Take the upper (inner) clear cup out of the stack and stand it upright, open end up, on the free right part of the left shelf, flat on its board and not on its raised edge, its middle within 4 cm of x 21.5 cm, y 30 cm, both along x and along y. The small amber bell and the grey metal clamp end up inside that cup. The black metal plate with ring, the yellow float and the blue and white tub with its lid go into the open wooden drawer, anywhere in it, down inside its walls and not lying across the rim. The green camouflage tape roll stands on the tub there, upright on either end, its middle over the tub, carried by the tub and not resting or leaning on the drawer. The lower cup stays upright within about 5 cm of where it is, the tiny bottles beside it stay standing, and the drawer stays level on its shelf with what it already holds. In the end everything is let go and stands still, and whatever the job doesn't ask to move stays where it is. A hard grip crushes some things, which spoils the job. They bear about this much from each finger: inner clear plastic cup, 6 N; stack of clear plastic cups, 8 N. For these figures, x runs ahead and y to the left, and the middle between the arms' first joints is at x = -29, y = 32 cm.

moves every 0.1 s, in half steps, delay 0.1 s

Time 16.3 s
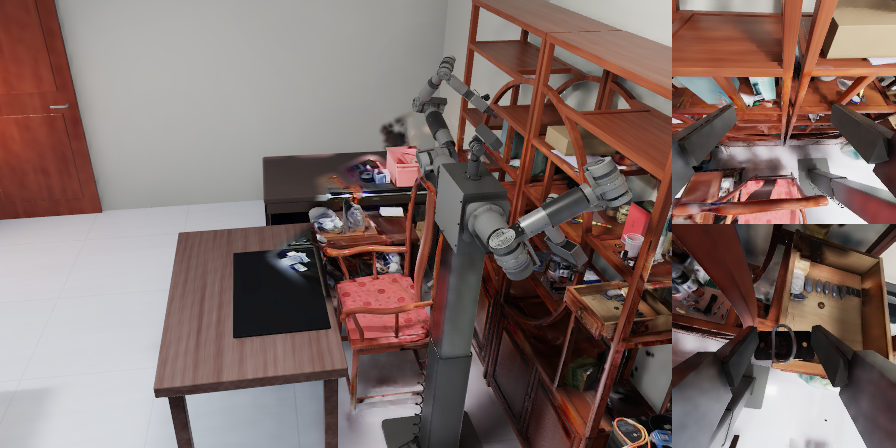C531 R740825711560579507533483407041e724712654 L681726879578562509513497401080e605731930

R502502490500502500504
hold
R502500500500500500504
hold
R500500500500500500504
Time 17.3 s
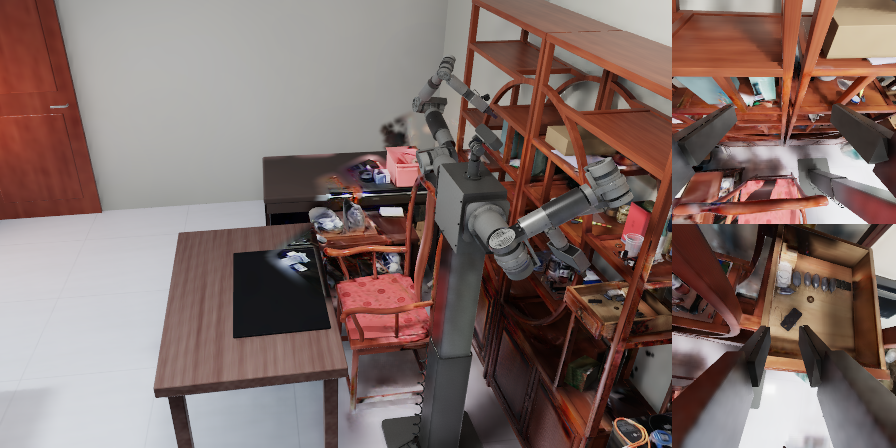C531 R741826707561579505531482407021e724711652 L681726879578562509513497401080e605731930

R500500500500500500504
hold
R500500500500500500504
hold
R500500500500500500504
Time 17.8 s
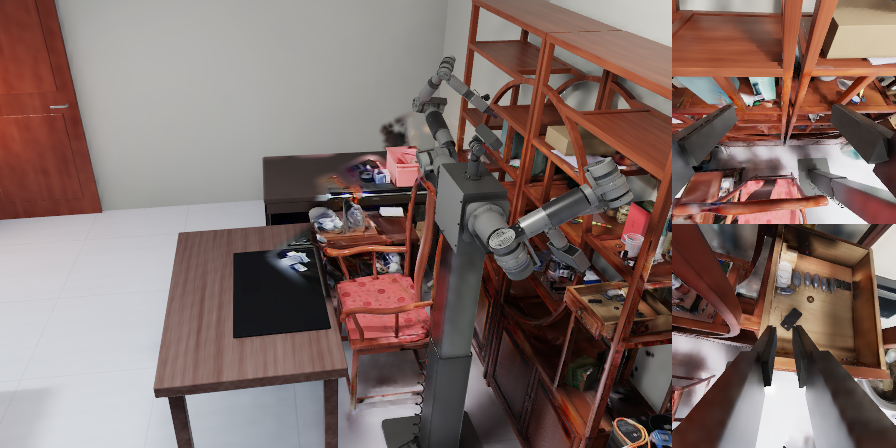C531 R741826707561579505531482407012e724711652 L681726879578562509513497401080e605731930

hold
R500500500500500500504
hold
R500500500500500500504
hold
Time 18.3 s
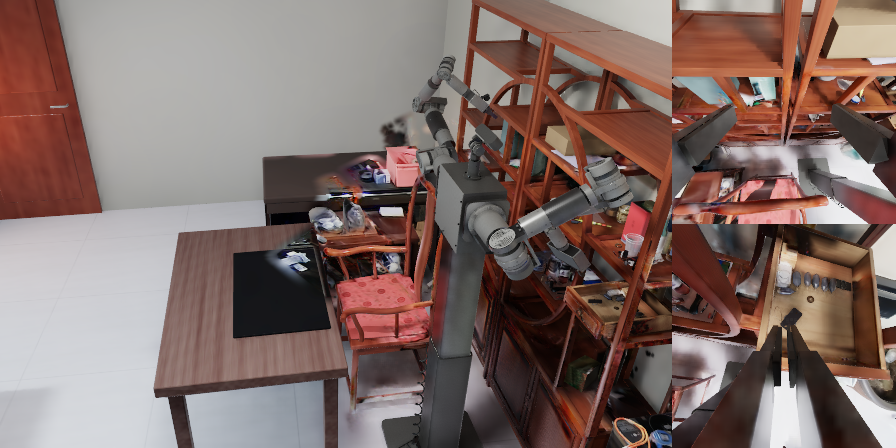C531 R741826707561579505531482407002e724711652 L681726879578562509513497401080e605731930

R500500500500500500504
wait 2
R500500500500500500540
R500500500500500500540
R500500500500500500530
R500500500500500500509
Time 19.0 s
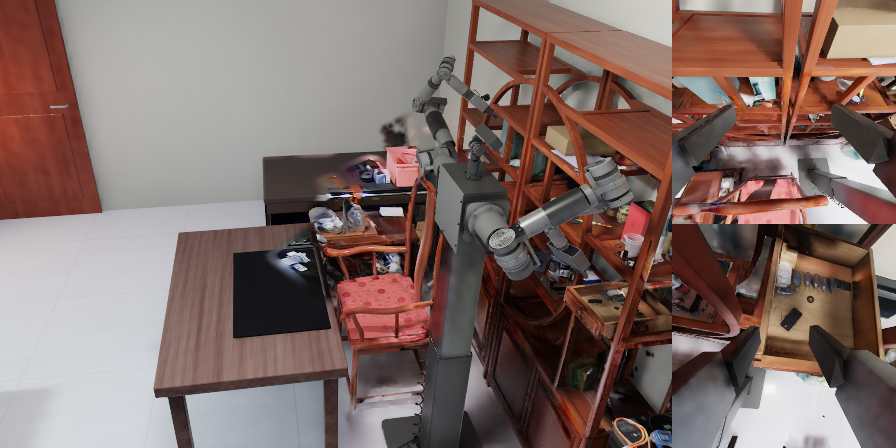C531 R741826707561579505531482407042e724712652 L681726879578562509513497401080e605731930

hold
hold
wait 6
R515518494507514505500e510512489
R548556479521548520500e528540466
R575588459530574527500e539562445
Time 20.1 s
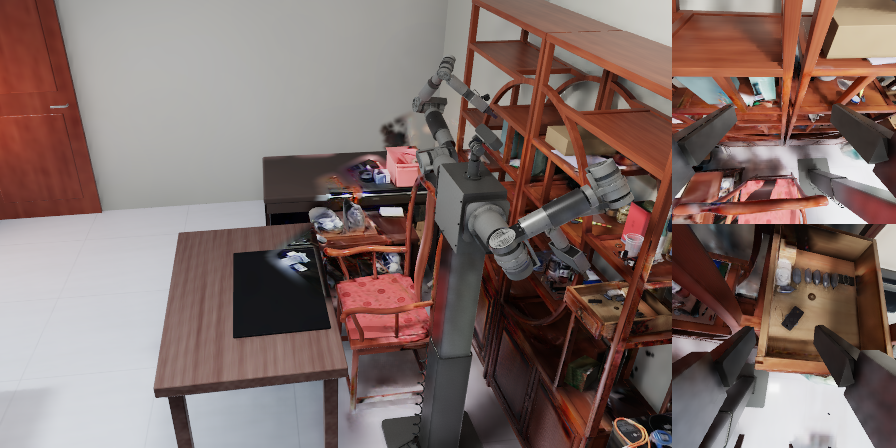C531 R743829707558582504523488403048e725713651 L681726879578562509513497401080e605731930

R565576458523562522500e532556452
R530536478509526509500e514526478
R507508493502506500500
hold
hold
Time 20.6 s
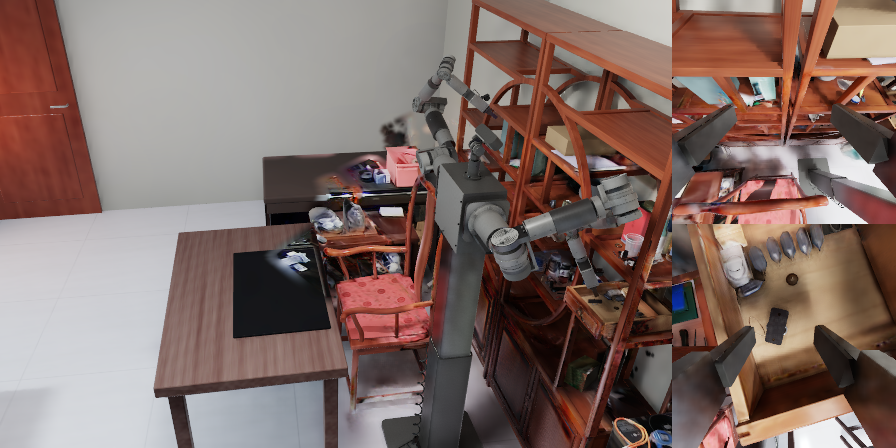C531 R753841701548588497490502401048e730722643 L681726879578562509513497401080e605731930

hold
R510516504507510505500e505512493
R529544509520530513500e515536480
R534548505522536514500e518542478
R518528499511520508500e510522487
R505508497
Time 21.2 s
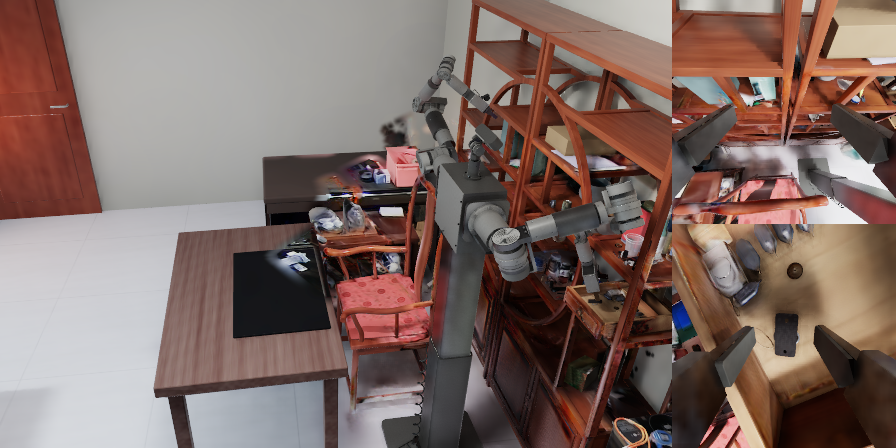C531 R758847702542591500472512405048e732727641 L681726879578562509513497401080e605731930

hold
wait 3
R504510499496502499494
R508520499494504501494
R508520501496504501500
R506518499498502500495
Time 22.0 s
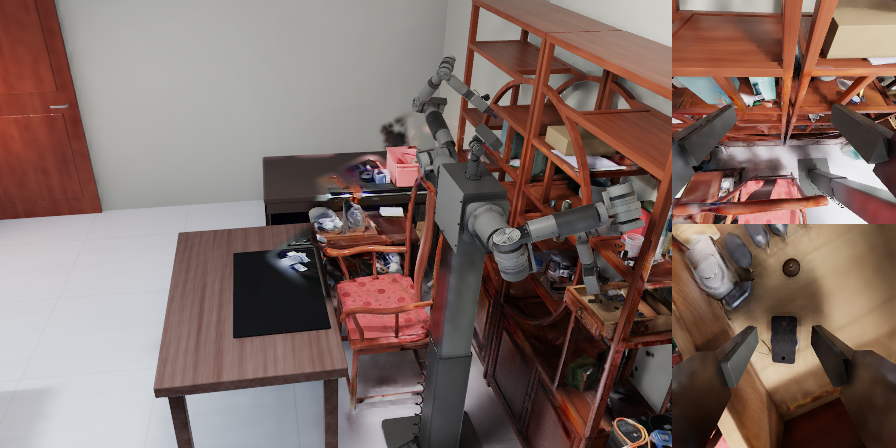C531 R759850702541591497470510405043e733729643 L681726879578562509513497401080e605731930

R506518499500500500495
R506516499
R506514499
R504512499
R502508500498500500494
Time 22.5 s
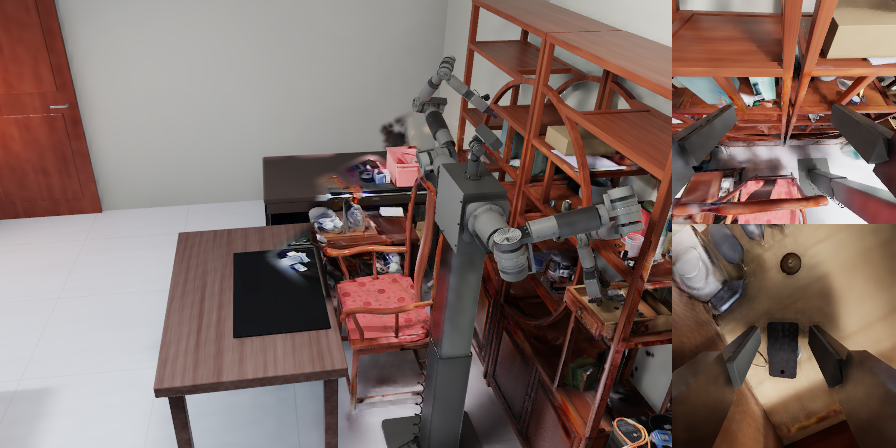C531 R761854701541591496469510405039e735732644 L681726879578562509513497401080e605731930

R500504500498500500494
R500500502500500500487
R500500500500500500487
R500500500500500500487
R500500500500500500487
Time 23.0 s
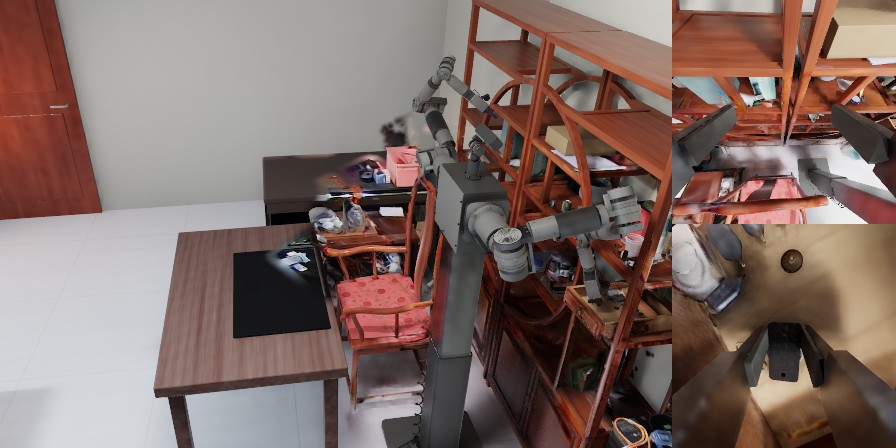C531 R761855702541591496469509405025e735733645 L681726879578562509513497401080e605731930

R500500500500500500487
R500500500500500500494
R500500500500500500494
R499488496500500500494
R497478491500500500504
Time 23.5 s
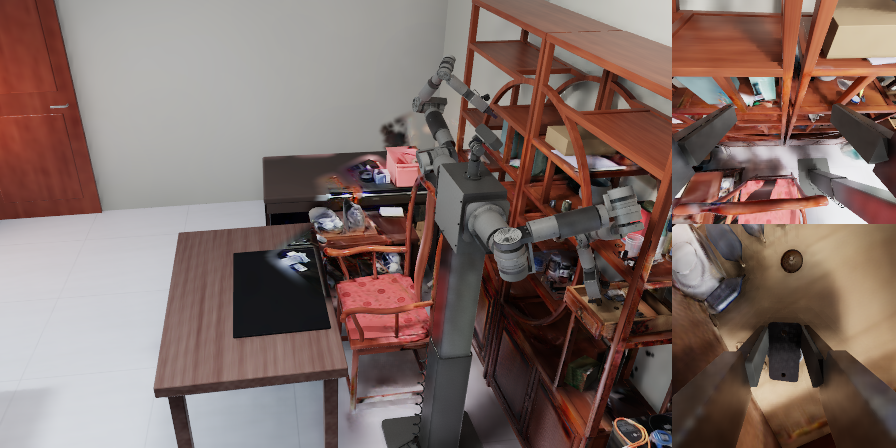C531 R761855702541591496469509405024e735732644 L681726879578562509513497401080e605731930

R500476486
R501478480
R501486484
R501494494
hold
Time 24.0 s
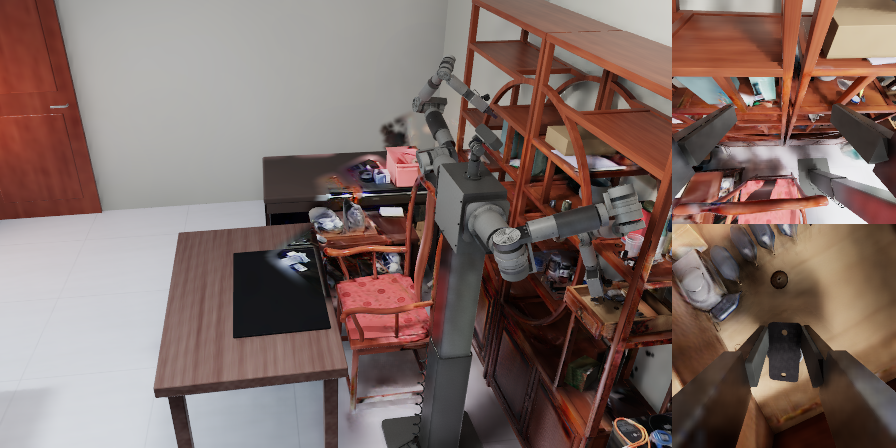C531 R761850698541591495469509405024e733729639 L681726879578562509513497401080e605731930

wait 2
R507502457496498501500e493496467
R515510379489492504500e476490409
R509512364489492504500e469490398
R504506422e481494442
R501500480
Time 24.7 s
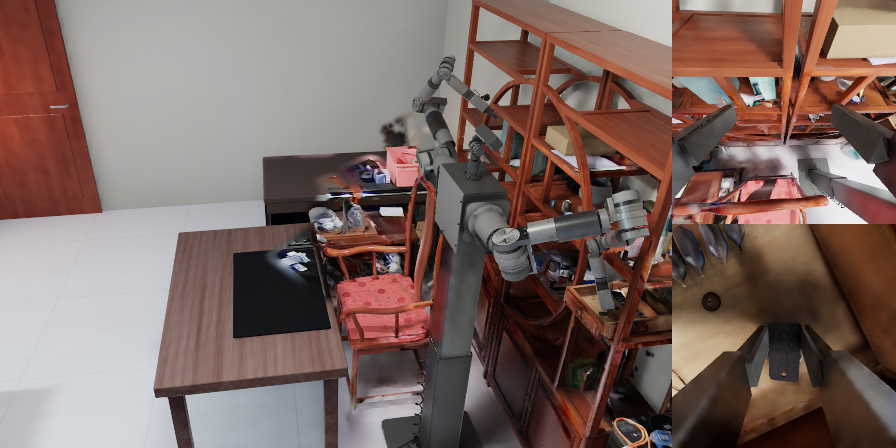C531 R762852678539592492474502404024e730728627 L681726879578562509513497401080e605731930

hold
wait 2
R500508502500500500490
R500516502
R498516502
R498512500
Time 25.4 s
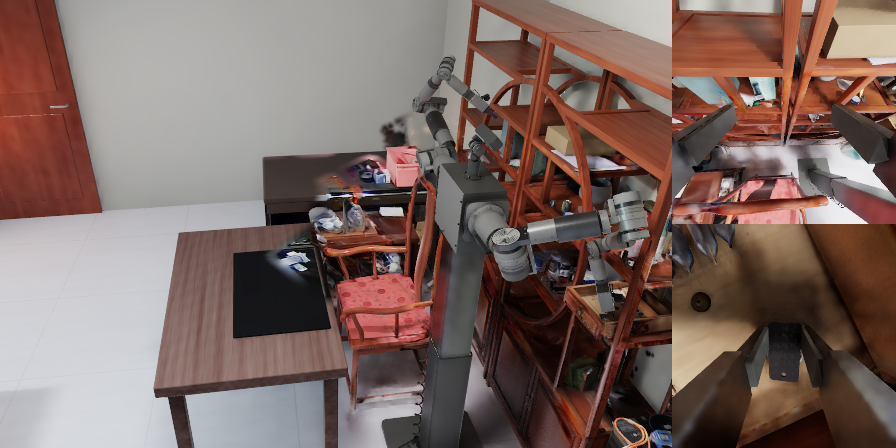C531 R762853678539592492474503404024e730728626 L681726879578562509513497401080e605731930

R500506500500500500516
R500502500500500500516
R500500500500500500506
hold
hold
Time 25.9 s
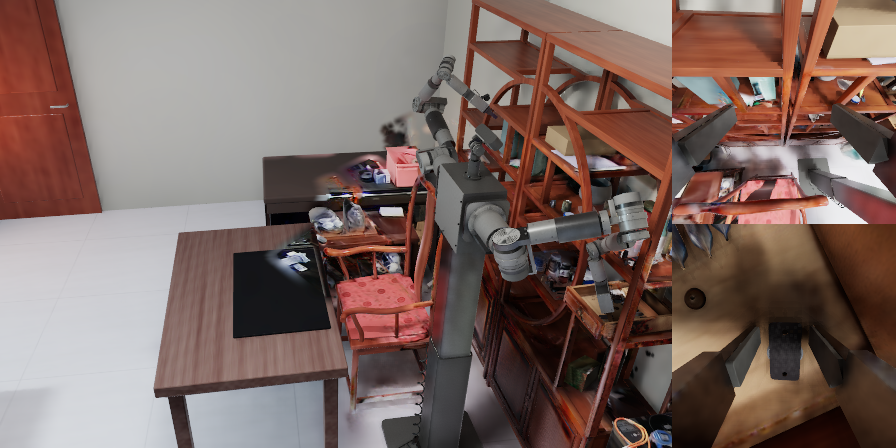C531 R762855678539592492474503403039e730729626 L681726879578562509513497401080e605731930

hold
R494490501
R490478502
R493482503
R495482503
R490478502
R494484501
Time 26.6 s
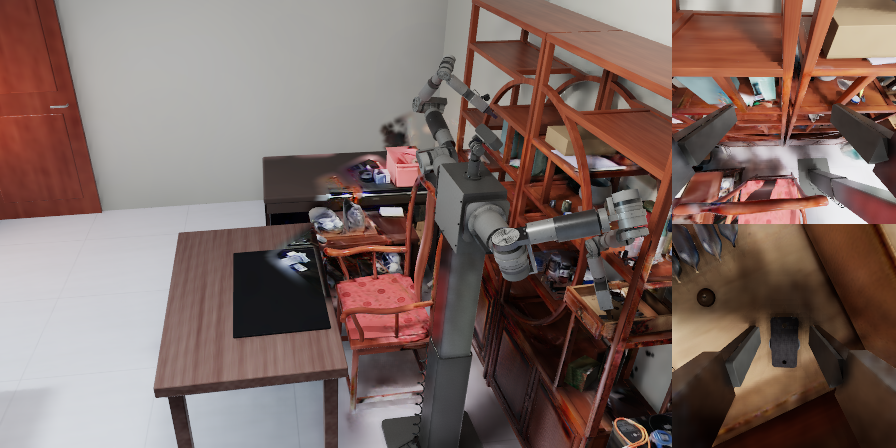C531 R760851678539592492474502404039e729726626 L681726879578562509513497401080e605731930

R496482501
R491476503
R493482503
R500494502
hold
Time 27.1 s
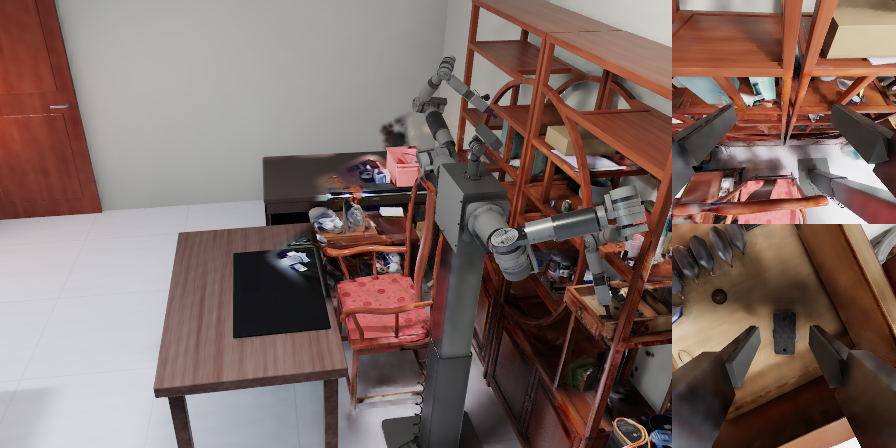C531 R759846679539592492474503404039e727723626 L681726879578562509513497401080e605731930

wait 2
R492494515496492499500e502500510
R470476552487474494500e513498545
R445456595478452486500e519496586
R426440622475438480500e520498617
R422434625477436476500e513500624
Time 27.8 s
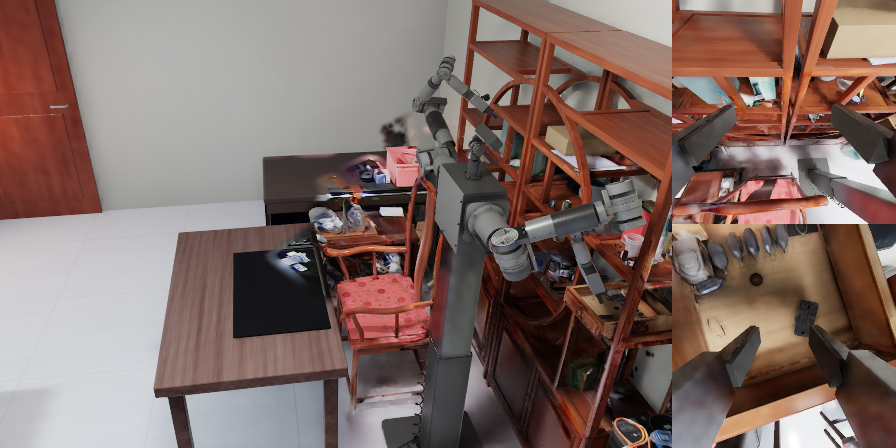C531 R751839691548587491497491400039e729723637 L681726879578562509513497401080e605731930

R430440609483444477500e507502608
R452460573490464486500e501504573
R477486533497486495500e499502530
R495498507
hold
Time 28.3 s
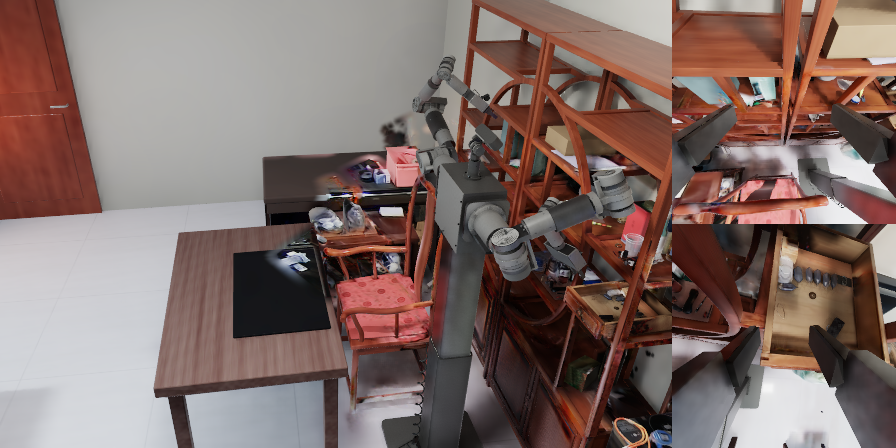C531 R739828710561579500527479406039e731723657 L681726879578562509513497401080e605731930

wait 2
R498488524502496498500e499498508
R491454584509486493500e493492533
R474418642514478490500e486488561
R456400663516474488500e480486576
R446404651516474490500e479486572
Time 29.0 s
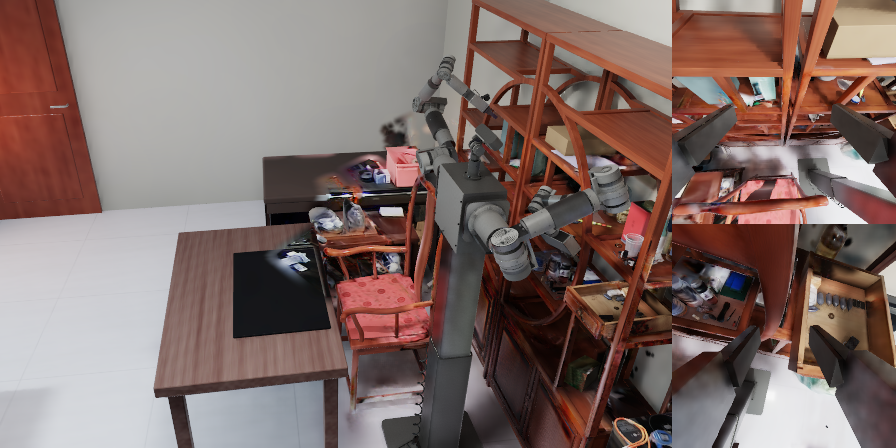C531 R736817729564576512537483409039e729722664 L681726879578562509513497401080e605731930

R457436596511484496500e482490548
R477472541504494499500e493496521
R495494507
hold
hold
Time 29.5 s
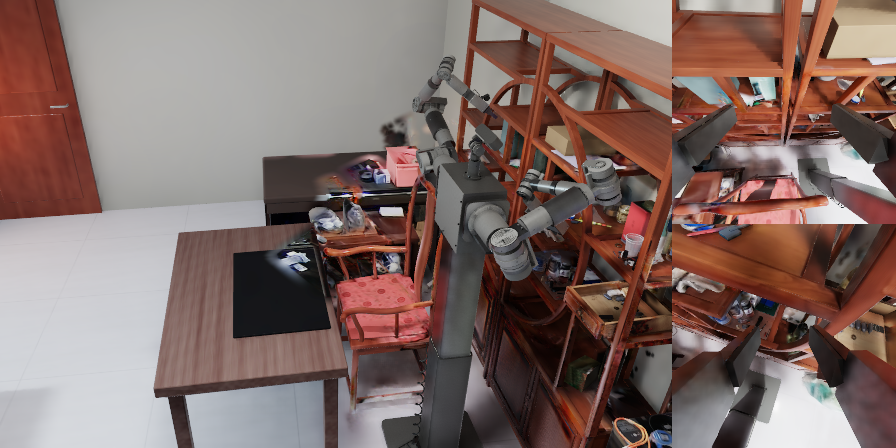C531 R729805747565572523545487412039e727721674 L681726879578562509513497401080e605731930

hold
R504498511502500500500e502504502
R517490535506502499500e506516513
R534480564511508496500e510532528
R547474586515512496500e512546542
R556476596514514498500e510556550
R568478594514520498500e509564556
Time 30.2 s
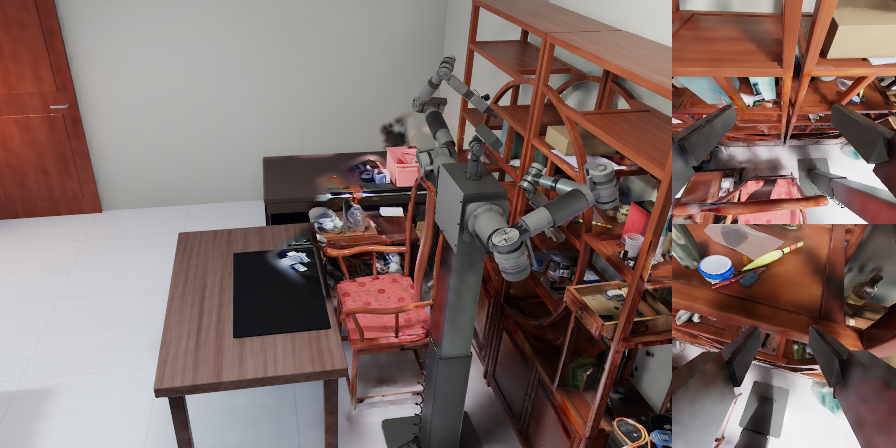C531 R738800761569568524539493408039e728727679 L681726879578562509513497401080e605731930

R572486580512524500500e505570559
R573498564508526501500e501572559
R570510545506528503500e495568556
R562520530501528504500e492564551
R548526514499524506500e492552541
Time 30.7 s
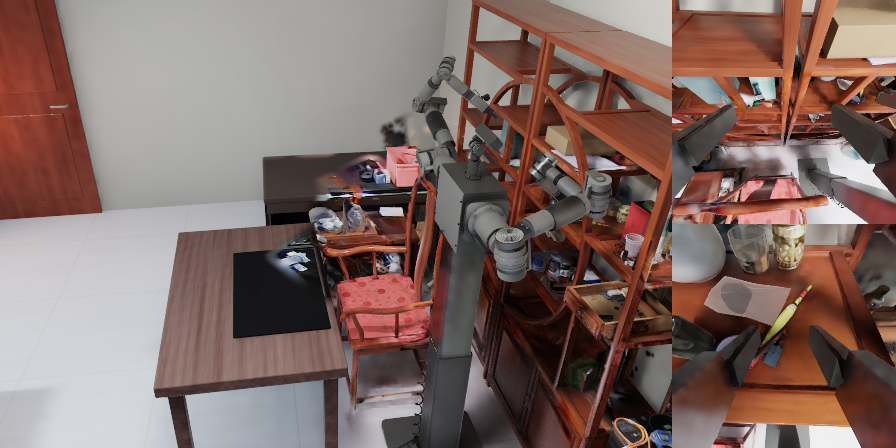C531 R759797778575565513516500401039e729744693 L681726879578562509513497401080e605731930

R532528505499518506500e491540529
R518518501499510504500e495524517
R504510501e497510508
hold
hold
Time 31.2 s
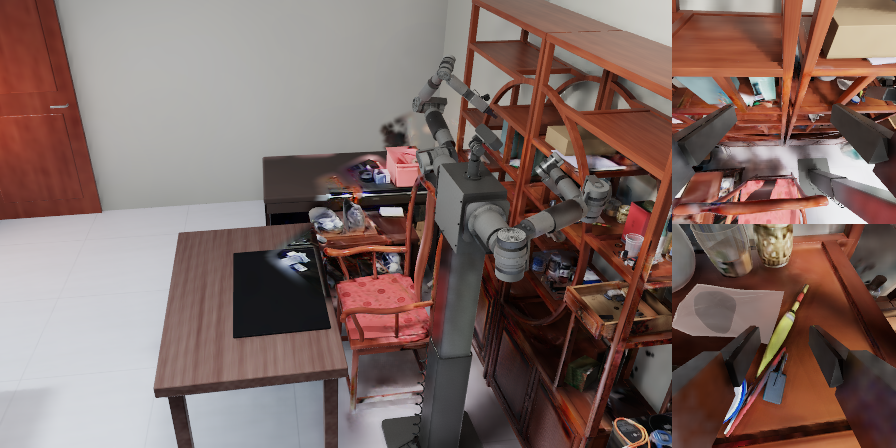C531 R766801779574567504505500400039e728752699 L681726879578562509513497401080e605731930

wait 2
R516514502e502508500
R546540503e507524497
R551546500e507528495
R525526498e504516499
R507508497
hold
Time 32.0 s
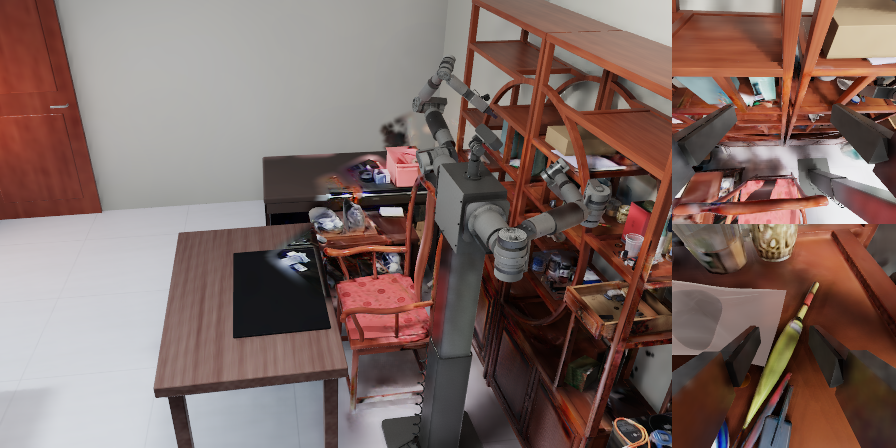C531 R773807780574567504505500400039e729755698 L681726879578562509513497401080e605731930

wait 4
R500502500500500500494
R500502500500500500494
R500502500498500500487
R500502500498500500487
R498502500500500500487
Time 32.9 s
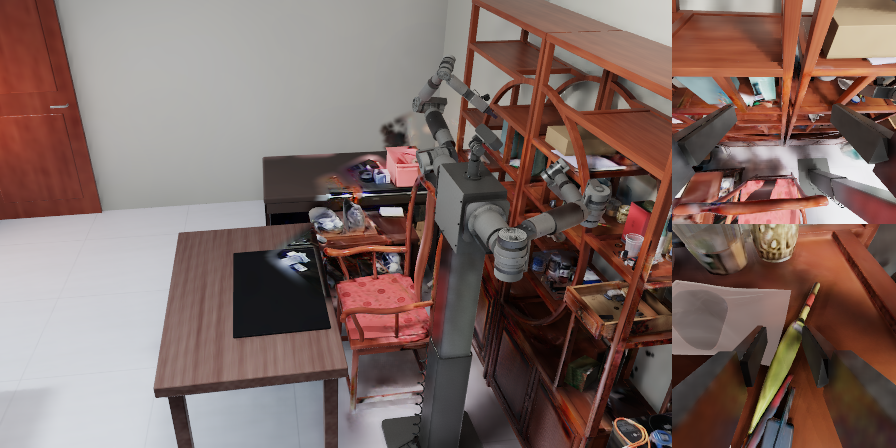C531 R773807780575566504505501400026e728756698 L681726879578562509513497401080e605731930

R500502498500500502487
R500502498500500502489
R500502498500500500491
R500502498500500500492
R500502500500500500495
